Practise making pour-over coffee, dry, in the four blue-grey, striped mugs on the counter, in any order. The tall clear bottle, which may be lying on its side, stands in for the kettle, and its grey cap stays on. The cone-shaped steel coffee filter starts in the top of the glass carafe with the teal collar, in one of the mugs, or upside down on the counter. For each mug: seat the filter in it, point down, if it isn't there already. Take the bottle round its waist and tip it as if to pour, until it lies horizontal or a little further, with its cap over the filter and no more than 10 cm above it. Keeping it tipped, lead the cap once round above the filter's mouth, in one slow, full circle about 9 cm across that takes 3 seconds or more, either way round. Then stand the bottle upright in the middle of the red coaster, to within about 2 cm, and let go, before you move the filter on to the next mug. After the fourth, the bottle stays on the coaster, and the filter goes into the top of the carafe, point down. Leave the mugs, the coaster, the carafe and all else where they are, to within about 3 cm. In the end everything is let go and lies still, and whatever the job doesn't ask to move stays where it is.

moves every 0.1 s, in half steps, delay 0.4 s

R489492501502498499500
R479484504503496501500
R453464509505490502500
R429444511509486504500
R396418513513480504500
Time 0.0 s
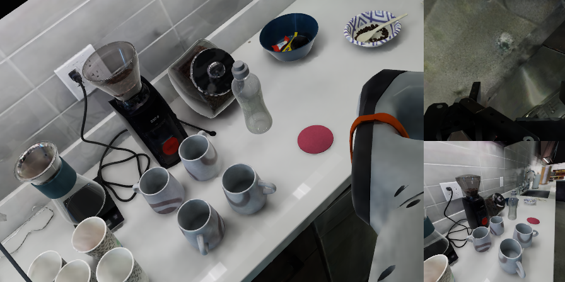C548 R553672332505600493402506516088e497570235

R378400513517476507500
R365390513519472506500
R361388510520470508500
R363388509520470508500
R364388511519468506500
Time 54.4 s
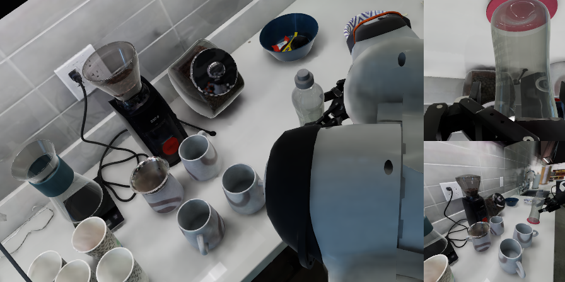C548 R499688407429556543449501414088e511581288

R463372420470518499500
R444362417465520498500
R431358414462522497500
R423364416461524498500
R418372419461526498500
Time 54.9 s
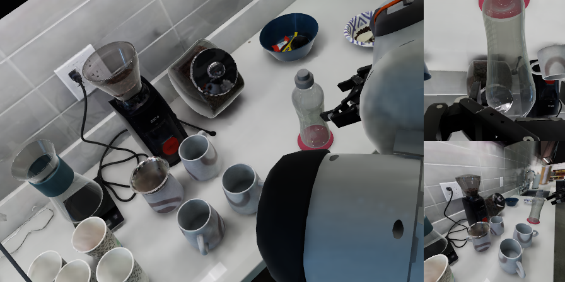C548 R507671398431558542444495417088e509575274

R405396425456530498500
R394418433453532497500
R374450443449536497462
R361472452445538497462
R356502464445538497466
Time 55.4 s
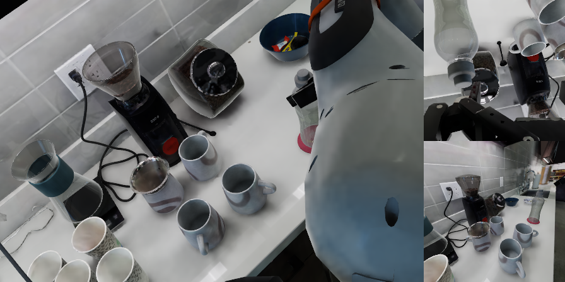C548 R493644385437568538433478429088e498569250

R356522477447536498476
R366550497452534498486
R373568516456532498495
R378590533461528498500
R377602545463526499500
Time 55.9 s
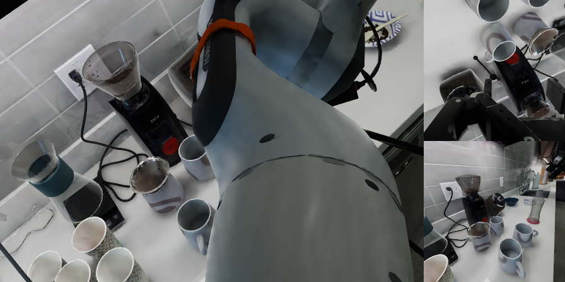C548 R466635374445579527420460455060e491569238

R375610551464524500500
R371610555465524502500
R375610555470522502500
R377608554471520501500
R395598549477516503500
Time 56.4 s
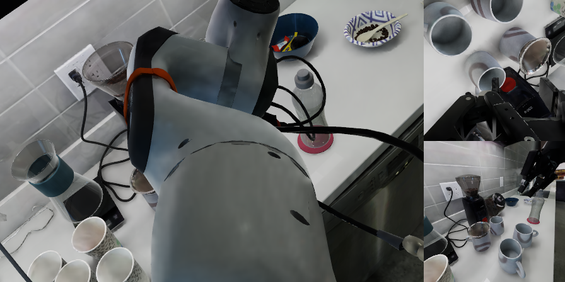C548 R442650372451586514413454483050e489569246

R408588545481514503500
R433566541488510504500
R453548535493506504500
R470524529
R480510526
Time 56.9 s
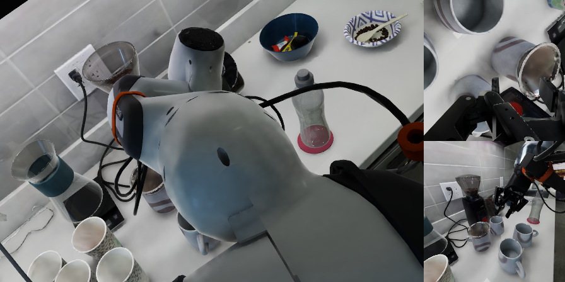C548 R421671376454588505412453501050e490571267

R485502523
R486500521
R487500518
R487502518
R489502514
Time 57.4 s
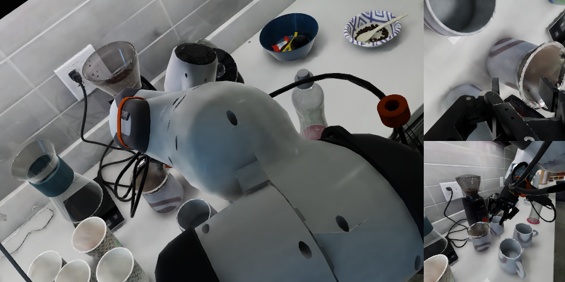C548 R416678378452588503412452505050e491574277

R493504513
R497504508
R502502504
hold
hold
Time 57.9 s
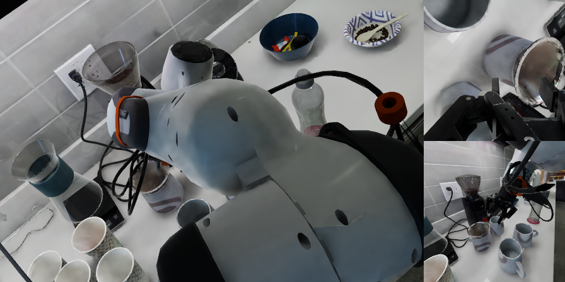C548 R414678380452588503412452506050e491575278

R501498497
R501498497
R503498496
R504498498
R504498498
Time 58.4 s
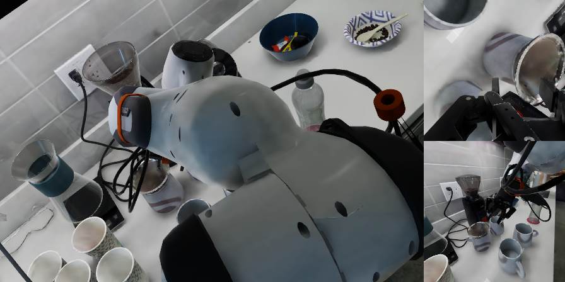C548 R414679381452588503413452506050e491576279

R504498498
R503498496
R503498496
R503498496
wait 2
R503500496
R503502496
R503502496
R498504496499500498500
R495506498500500496500
R487512500
R479520502499500494500
R473528505
R469538509498502496500
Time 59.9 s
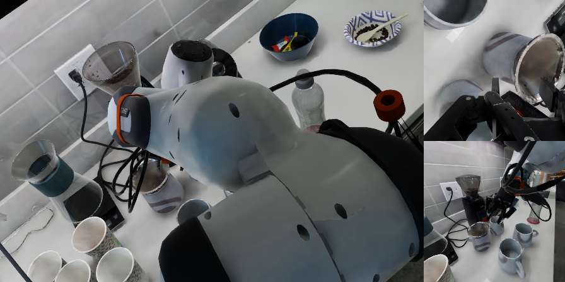C548 R414678381452588503412452506050e491576279

R469544514
R471546517
R472544519
R472542519
R473536518
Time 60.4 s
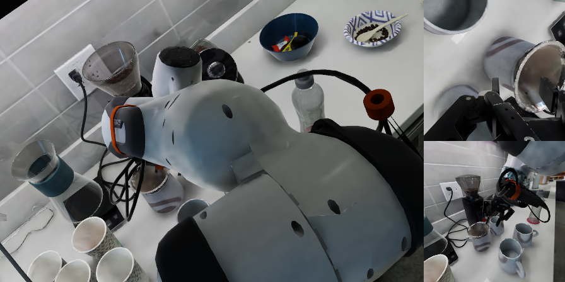C548 R411681379456590502410456505050e490576280

R473532518
R476524519
R479518520
R482512518
R485508519
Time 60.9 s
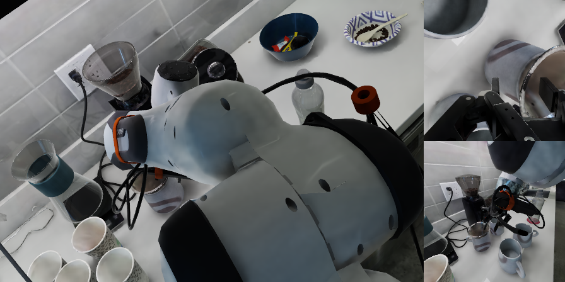C548 R409688379457590502410457506050e489578285

R485506519
R485506519
R485506519501502502460
R488506515499502503460
R490504512499500503460
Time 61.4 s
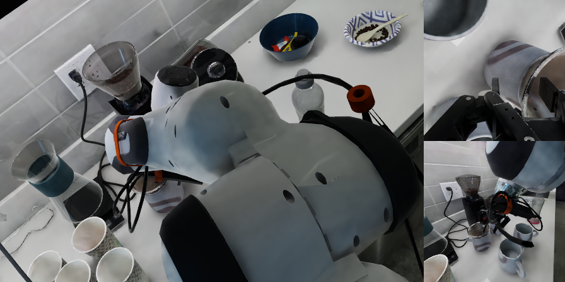C548 R407690379457590502410457506050e489579287

R495502507500500500463
R499500503500500500473
R499498498500500500483
R501498497500500500485
R501498497500500500485
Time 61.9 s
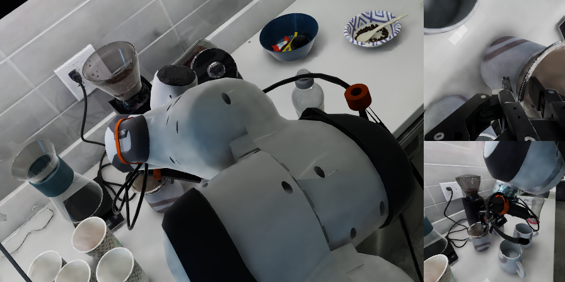C548 R406691381456590502411456507022e489581289

R501498497500500500485
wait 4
R501492497
R501486497
R501468497
R501448497
R502420495
R503400492
R503396489
R507400487
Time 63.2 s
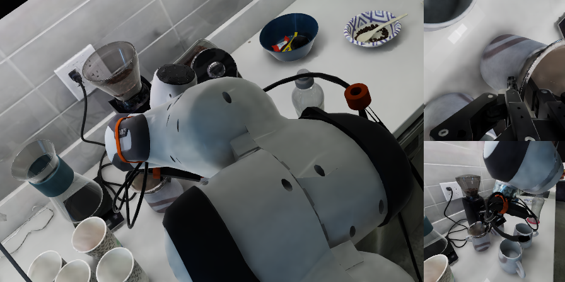C548 R405690382456590503411456506015e489581288

R510422488
R511444490
R511468490
R510486493
R510494493
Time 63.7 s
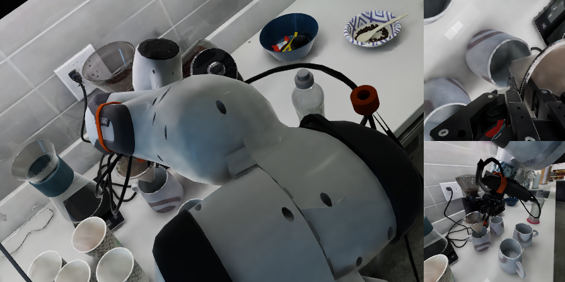C548 R404674383456590504410456506015e488577282

R510496493
R507494492
R507494492
R506494495
R504494495
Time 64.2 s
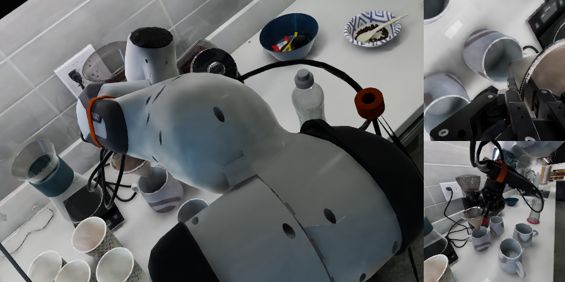C548 R405669382457590504410456506015e488576280

R503494496
R498496496
hold
hold
hold
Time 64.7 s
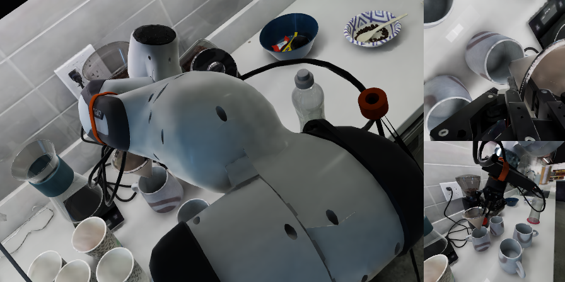C548 R406669382456590502410456507015e489576279

hold
hold
hold
hold
hold
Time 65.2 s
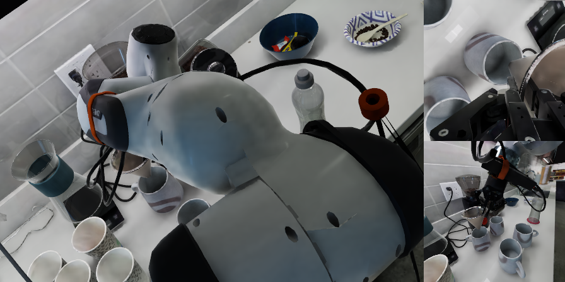C548 R405668381456590502411456507015e489576279

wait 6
R513502495
R527500491500498500490
R554496483500496500490
R578490478500494500490
R574488478
R582484485502494499490
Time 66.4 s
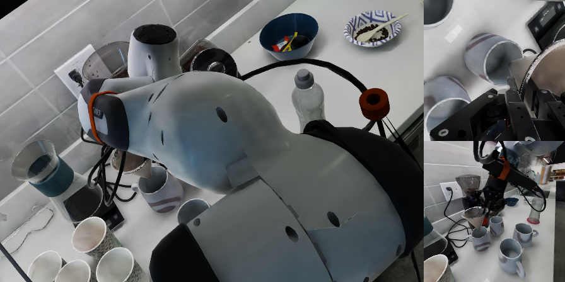C548 R406669381456590502411456506015e489575279

R588484493503492501490
R589486497503490501490
R580486524503490501490
R569486548503488501490
R548486554501490502490
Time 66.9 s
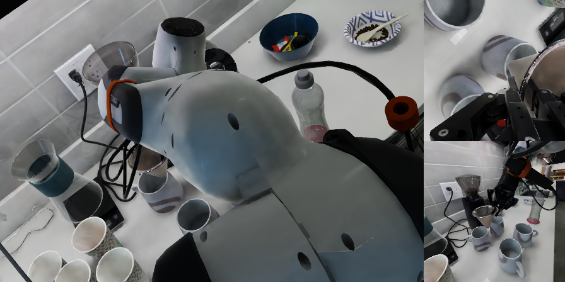C548 R418668379454589500411454503015e491574275

R528488576501490502490
R513494592500488500490
R505500589499490498490
R500508588497490499490
R496514585497492499490
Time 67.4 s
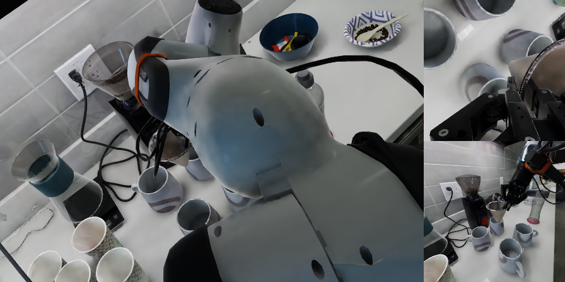C548 R431666384453588499412453497015e494574275

R496522567497494499490
R497530551
R498542535
R498550523499498494490
R498564519501498493490
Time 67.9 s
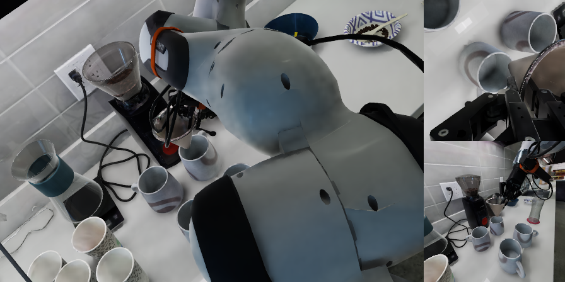C548 R432665396451587496413451493015e496579286

R499574521504498494490
R501562520505500493490
R504562516505500493490
R505558513505500493490
R504556512505500493490
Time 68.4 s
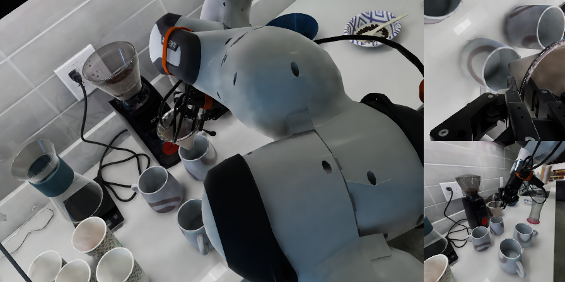C548 R432672400450586493414450493015e497583293

R504548512505500493490
R504544512504500491490
R504538512504500491490
R505536511505500493490
R505534511505500493490
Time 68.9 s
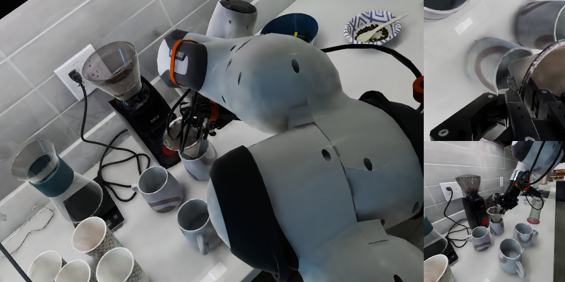C548 R431682400450586494414449493015e498585296

R505532511504500494490
R505530511504500494490
R504530512504500494490
R504526512505500493490
R504520512505500493490
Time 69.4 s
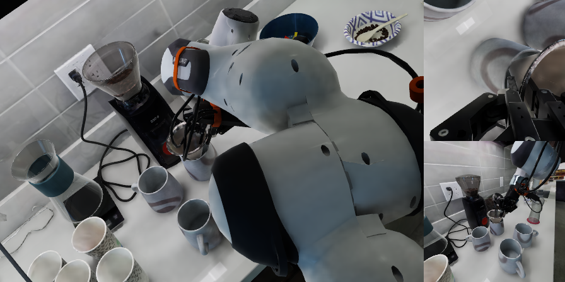C548 R431686400450586494414450492015e498586298

R503516510505500493490
R503514510505500493490
R503514510504500494490
R503514510504500494490
R504512507504500494490
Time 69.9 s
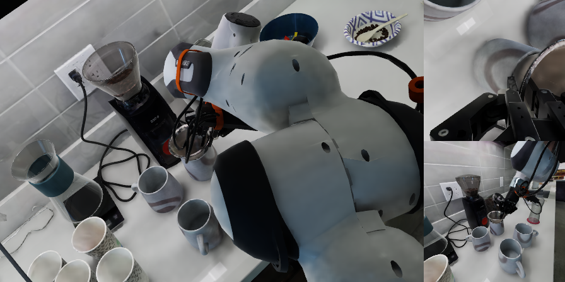C548 R432689401450586493414449492015e498587299

R503510505
R501508502
R500504500
hold
hold
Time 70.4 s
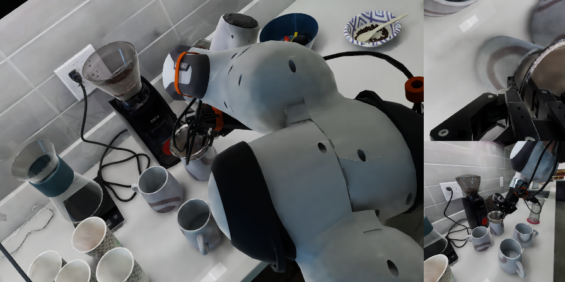C548 R432690402451587495413451491015e497587299

hold
hold
hold
hold
hold
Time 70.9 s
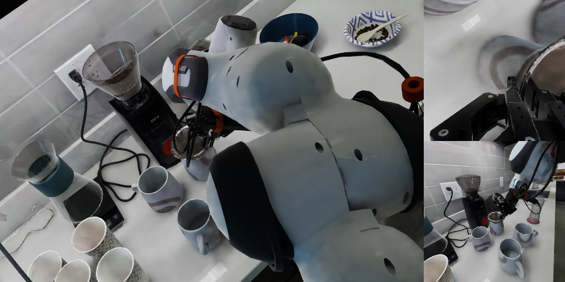C548 R432691402452588495413452491015e497588299

hold
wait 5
R500498500500500500521
R500498500500500500521
R500498500500500500521
R500500500500500500512
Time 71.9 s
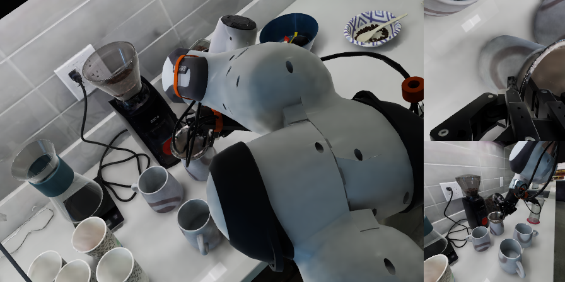C548 R432691402452588495413452491015e497588299

hold
hold
hold
hold
hold
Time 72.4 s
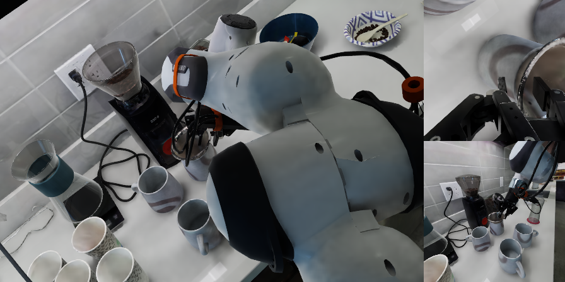C548 R432690402453588496413452491036e497587299

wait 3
R504494500
R509484500
R523460502496502502500
R537438501495504503500
R556404500487510505500
R569380498481514507500
R578362498472522515500
R582352498464530518500
R586350501460534523540
R587350503456538525540
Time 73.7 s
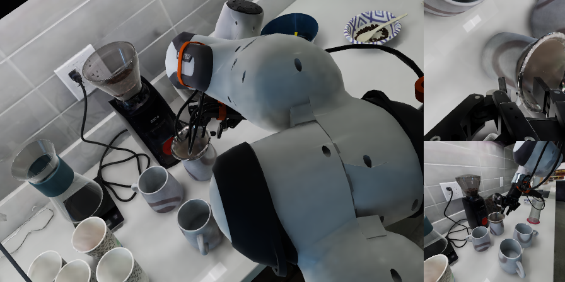C548 R438682403452588494412452496036e498586297

R589366504453540526540
R591380507449542528539
R600412511445546533530
R608438517441550535520
R617478521438552536511
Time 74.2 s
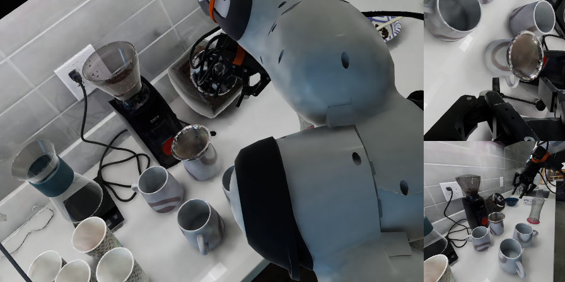C548 R456656402443581486419447526054e505584294

R619504522436554537500
R612538521440550537500
R603558521444548535500
R591586519449544533500
R582602519452540529500
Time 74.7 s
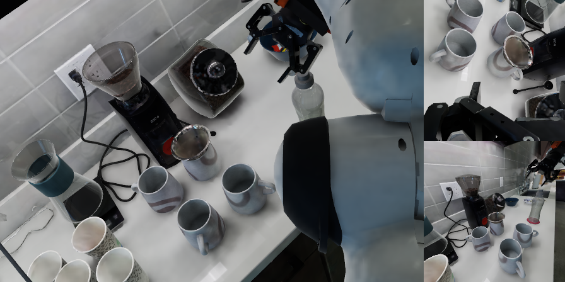C548 R480643402426565482443454569088e515588296

R575616515456538529500
R574622514458536528500
R567612513464534525500
R560600516467532524500
R544570520475526517500
